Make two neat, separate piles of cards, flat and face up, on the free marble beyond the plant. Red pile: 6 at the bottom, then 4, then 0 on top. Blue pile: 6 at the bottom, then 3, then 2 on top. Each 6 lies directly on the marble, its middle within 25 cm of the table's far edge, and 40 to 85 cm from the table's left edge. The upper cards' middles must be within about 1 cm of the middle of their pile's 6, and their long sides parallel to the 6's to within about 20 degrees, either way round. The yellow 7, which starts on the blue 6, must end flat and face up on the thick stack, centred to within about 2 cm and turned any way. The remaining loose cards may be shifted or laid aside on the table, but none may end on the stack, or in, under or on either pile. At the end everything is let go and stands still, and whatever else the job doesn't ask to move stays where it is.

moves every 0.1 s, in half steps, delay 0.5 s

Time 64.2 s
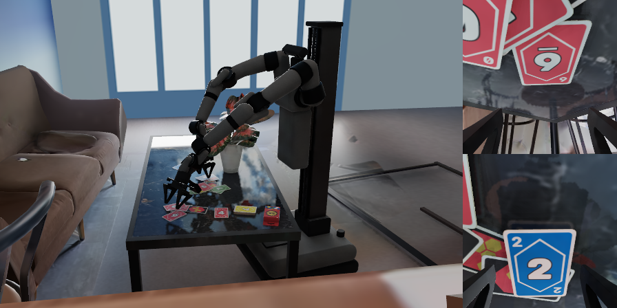C520 R467704719508600503434503575070e495591754 L442695624464585461573499431068e527601661

R500506500
R500504500
hold
hold
hold
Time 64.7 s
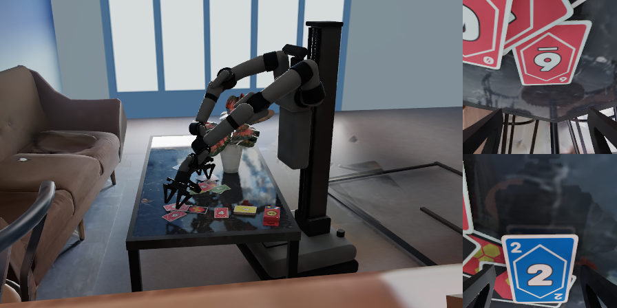C520 R467705719508600503434503575070e495592753 L442695624464585461573499431068e527601661

R499502502500498500495
R499504502500498500495
R499504502500500500495
R500502500500500500495
R502502501500500500495
R500502500500500500495
R502500501501500498495
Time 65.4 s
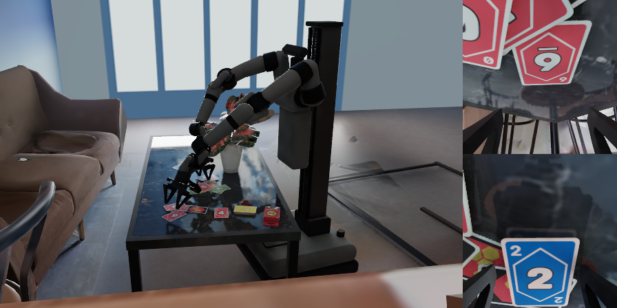C520 R467706719508600503434503575068e495593753 L442695624464585461573499431068e527601661

R502500501501500498495
R501500503500500500495
R501500503500500500495
R501500503501500498495
R502500501501500498495
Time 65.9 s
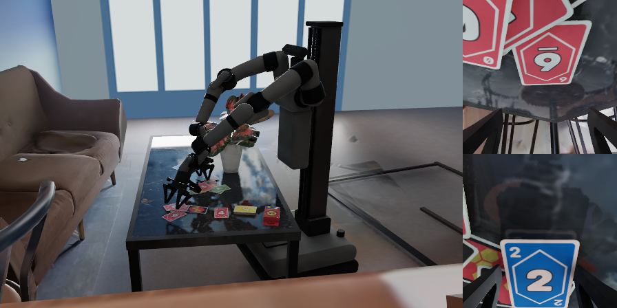C520 R467706719508600503434503575059e495593753 L442695624464585461573499431068e527601661

R501488503500500500495
R500476500500500500507
R501448498
R492422503
R488442504
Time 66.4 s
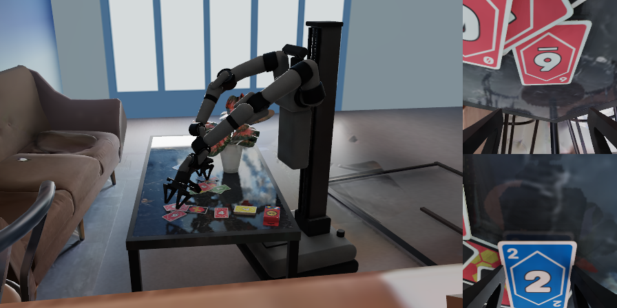C520 R467707719508600503434503575054e495592753 L442695624464585461573499431068e527601661

R490476505
R500498506
R503500503
R500500504
R500500504
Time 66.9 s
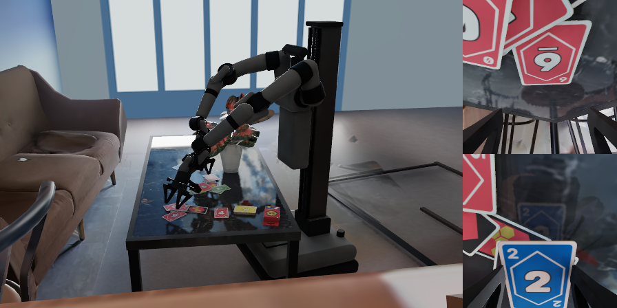C520 R468697718509600502433505574054e496587754 L442695624464585461573499431068e527601661

R500500504
hold
hold
hold
hold
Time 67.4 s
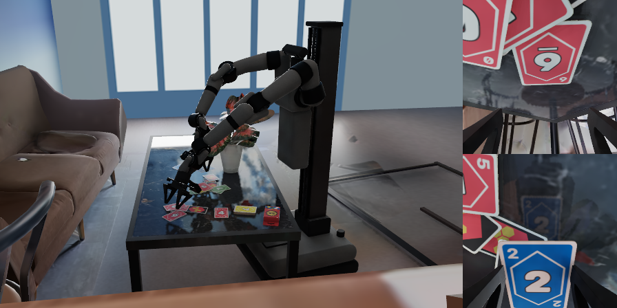C520 R467695717508600502433504574054e496585755 L442695624464585461573499431068e527601661

R491500507500484500500
R481498516500468500500
R474496518499462502500
R468492518501462503500
R465490514499462502500
R467490513499462502500
R466490511499462504500
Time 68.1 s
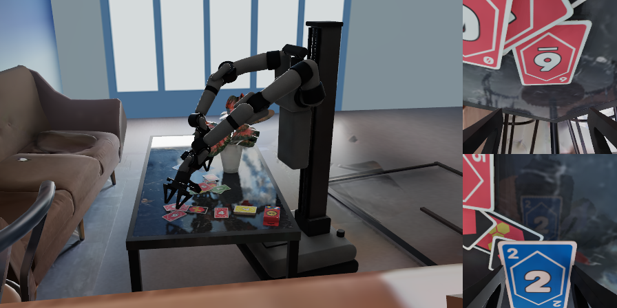C520 R467696719509600503428504569054e496584755 L442695624464585461573499431068e527601661

R467490507497462503500e502490511
R470492506497460501500e501492515
R475496510496462500500
R473498520497462501500
R474496518498462499500
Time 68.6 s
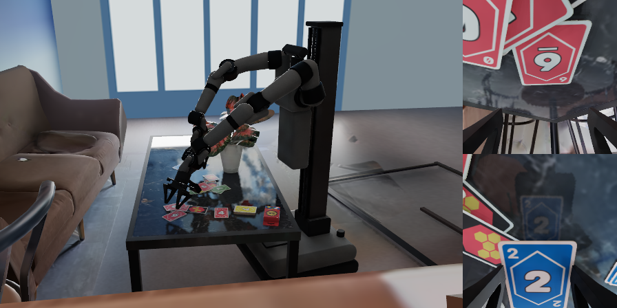C520 R460696726507599507409504542054e497582755 L442695624464585461573499431068e527601661

R470492512497462501500
R469492514499462502500e500498523
R467492520499462502500e498502529
R473498520498462499500
R481506521501462496500
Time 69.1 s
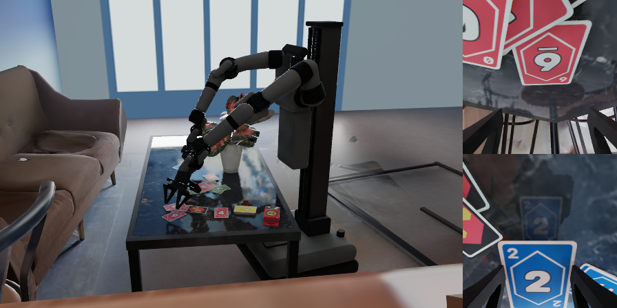C520 R454696730504600508400503509054e497580757 L442695624464585461573499431068e527601661

R475504520501462498500
R471500519500462500500e496510526
R474502522502462501500e495514530
R477506526501464498500
R481508523501462496500
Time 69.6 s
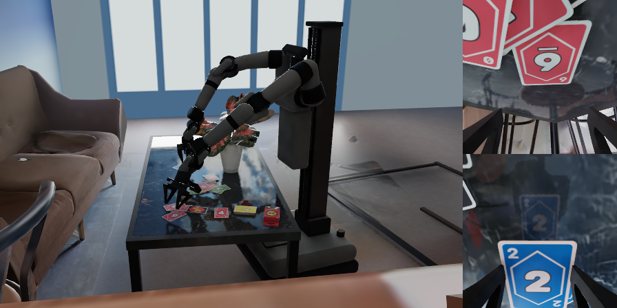C520 R447695734499600508403501474054e498579761 L442695624464585461573499431068e527601661

R477504526503466499500
R481504523503470499500
R485504518502476501500e496514516
R491502512502486501500e497510518
R496502511501488498500
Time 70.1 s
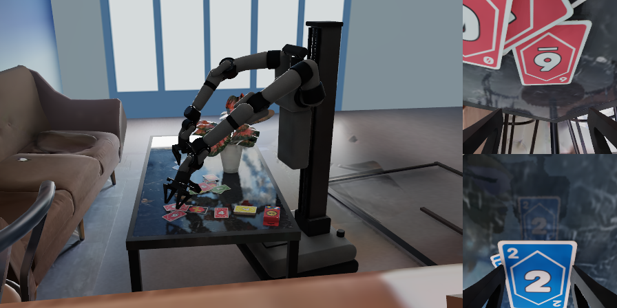C520 R441696737496600506418500443054e497582765 L442695624464585461573499431068e527601661

R498504510501482496500
R489502511503480499500
R483498511502482501500
R490500505500486500500
R496500499500492500500
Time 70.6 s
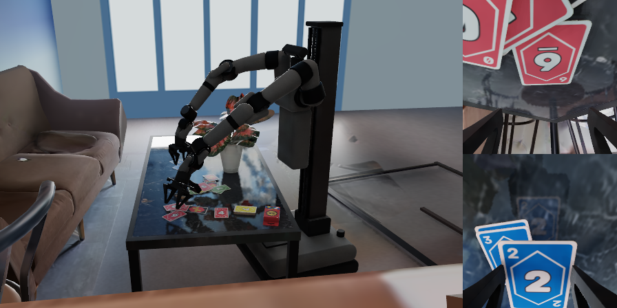C520 R436697742493600506431500428054e496585768 L442695624464585461573499431068e527601661

R500500496
R498498495
R498498495
R498498495
R498498495
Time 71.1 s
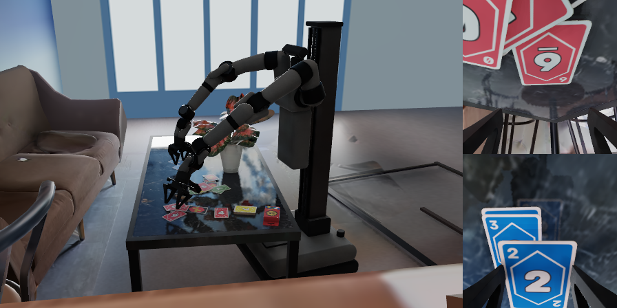C520 R435697746494600507439502420054e496586768 L442695624464585461573499431068e527601661

R499498497
hold
hold
hold
R509512510
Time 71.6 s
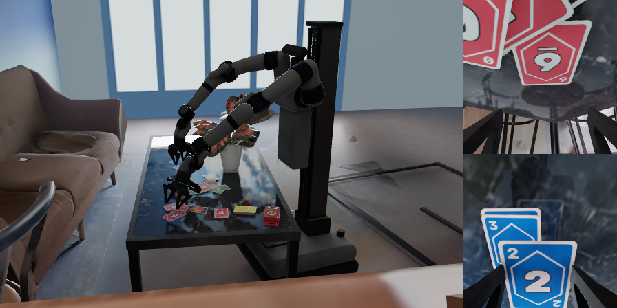C520 R434697745494600507441502420054e496586768 L442695624464585461573499431068e527601661

R514522518
R517528522
R518528526
R512520526502504501500
R507514520
R507512515e500506522
R507512515e500506522
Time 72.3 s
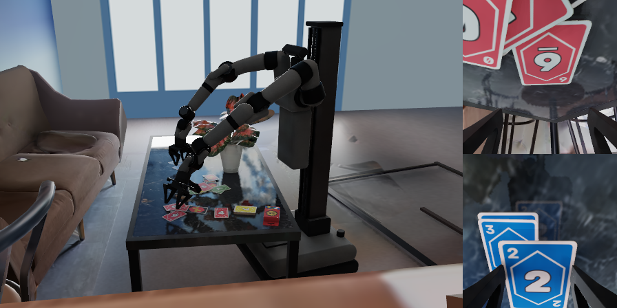C520 R436699745493600505442501419054e496587768 L442695624464585461573499431068e527601661

R506514517
R505512515
R502512511
R499510508
R498508510
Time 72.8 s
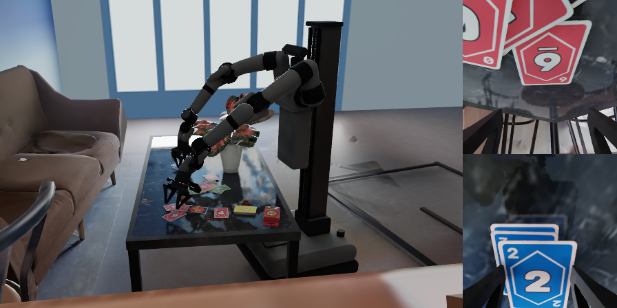C520 R438703747493600505442500418054e496588770 L442695624464585461573499431068e527601661

R498504510
R498502510
R496500509
R496500509
R496500509
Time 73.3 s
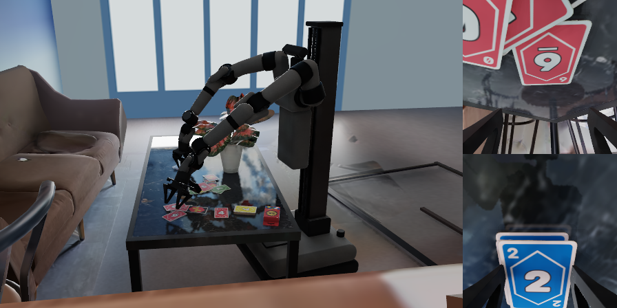C520 R439705749494600506442501419054e496590771 L442695624464585461573499431068e527601661

R498502506
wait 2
R499500502500502500514
R499500502500502500514
R500500500500502500510
hold
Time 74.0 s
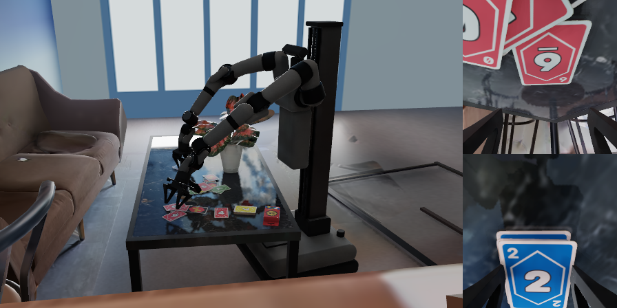C520 R439706749494600506441501419054e496590771 L442695624464585461573499431068e527601661

hold
hold
hold
R502484501
R502470501
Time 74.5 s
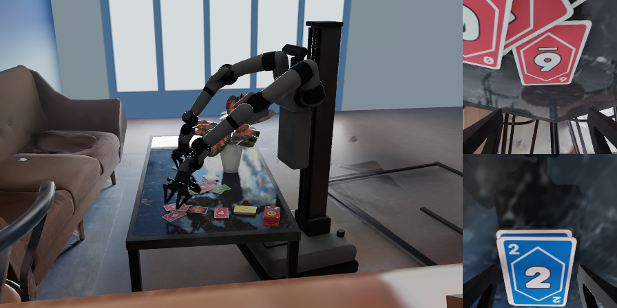C520 R439706750493600506441501420066e496590771 L442695624464585461573499431068e527601661

R505434493
R507404492
R500428494
R493468502
R502498505
R505502504
R504502501
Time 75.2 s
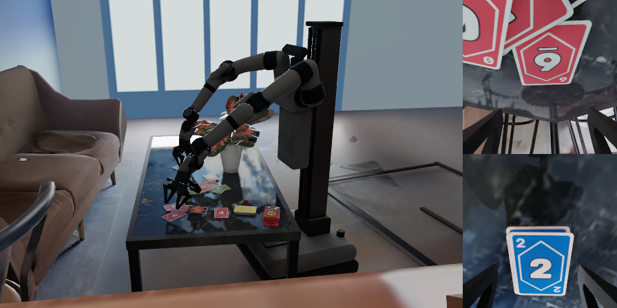C520 R441699749495600506441502420066e497586773 L442695624464585461573499431068e527601661

hold
hold
hold
hold
hold
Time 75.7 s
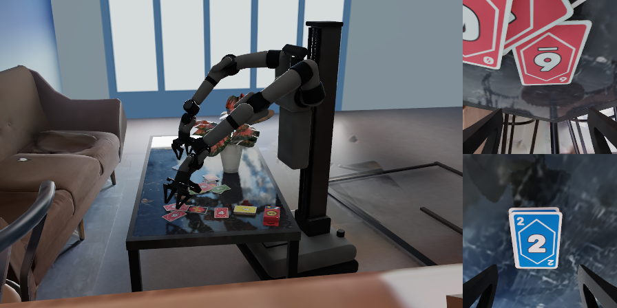C520 R440692748493600506440501420066e499579775 L442695624464585461573499431068e527601661

R491492529 L500512500
R483486556 L501524498502500501500
R478482569 L503532503
R474480574 L504534506504504500500
R479480567 L502532507504504501500
R478482564e508504531 L501530503
R476482564e506506530 L500522504
R480482565 L499512508
R481482566 L498506510
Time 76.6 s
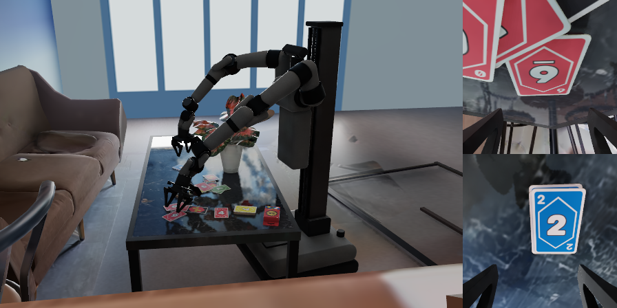C520 R438690758494600507440502420066e500579778 L442700623464585461573499431068e527605663

R486488537 L499502504
R488490525
R489490524 L499502502
R486488527 L499504502
R488490525 L499502502
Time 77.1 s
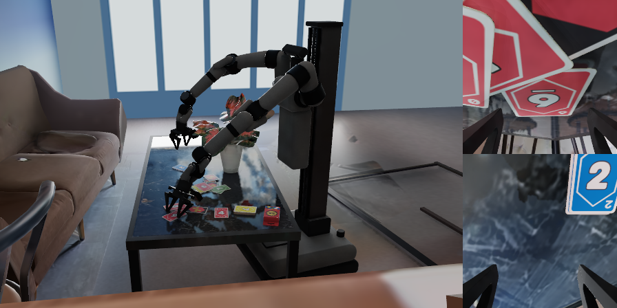C520 R434686774494600507440502420066e501579784 L443704623463585462572500431068e526610666

R490494520 L499504504e500496489
R491494514
R491494512 L504502495
R492492510 L505502491
R494492511 L500498496
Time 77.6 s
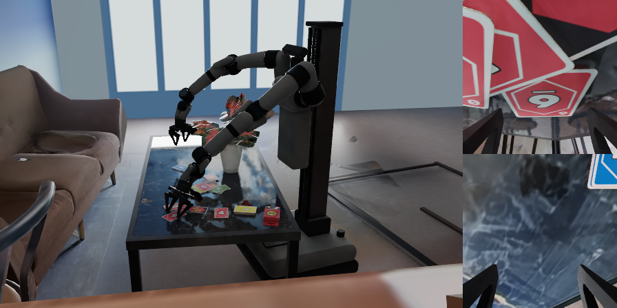C520 R431684783495600508440503420066e501580785 L443705623463585462572501431068e526610666

R494494511
R493494506 L497502501
R495496502 L497504501
R494496498 L501506503
R496496499 L500504506e500498494
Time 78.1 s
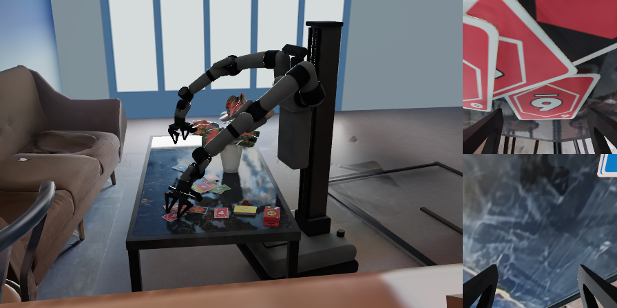C520 R430683786495600508440503420066e501581785 L442705624463585463572501430068e526610665

R496496499 L499500504
R496496499
R496496499
R496498499
R498498499
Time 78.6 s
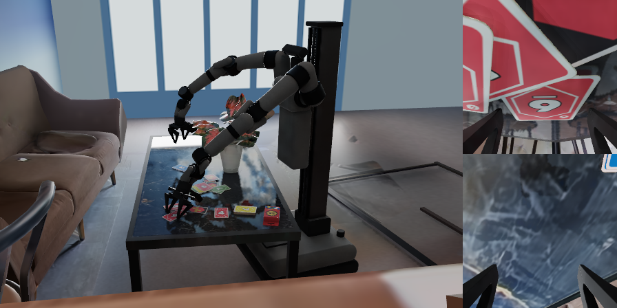C520 R430683787495600508439503420066e501582785 L442706623463585463572501431068e526610665

hold
hold
hold
hold
L500502500503500499495
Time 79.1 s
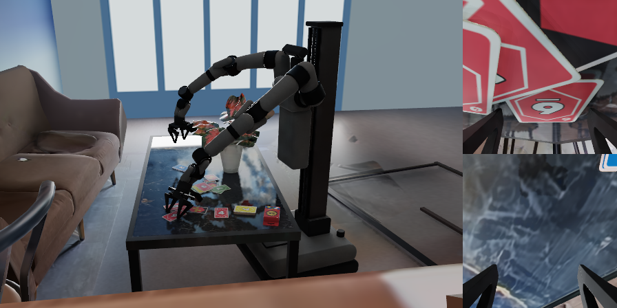C520 R430682787494600507440502420066e501582785 L442706624463585463572501430068e526610665

L500502500502500501495
L500504504502500501495e501500496
L499504508502502501495
L498498499500500500495
L498498499500500500495
L498500499500500500495
